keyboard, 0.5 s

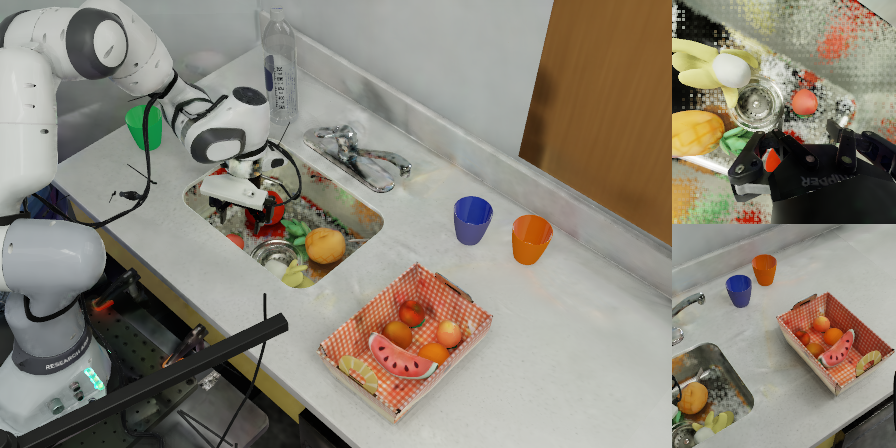R -211 1386 1202, -13 98 -13, -95 -9 29, 75. Camera 1288, 0 75 66, 100 0 0

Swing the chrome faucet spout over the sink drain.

> d16 r136 w17 q2
